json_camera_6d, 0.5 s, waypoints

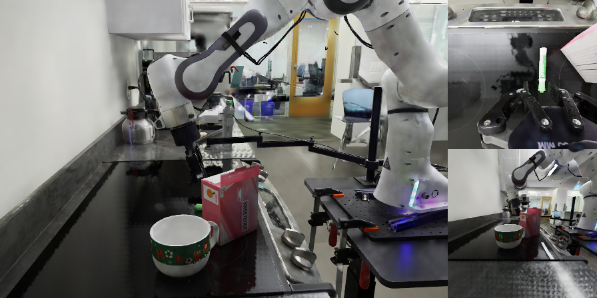R -61 85 910, 32 92 23, 4 24 -97, 44. Camera 424, 0 -96 -29
{"arm": {"position": [-0.061, 0.085, 0.910], "rotation": [0.946, -0.320, -0.043, 0.036, 0.236, -0.971], "gripper": 0.044}}

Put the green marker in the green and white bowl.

{"arm": {"position": [-0.077, 0.096, 0.883], "rotation": [0.905, -0.408, -0.120, 0.000, 0.282, -0.959], "gripper": 0.044}}
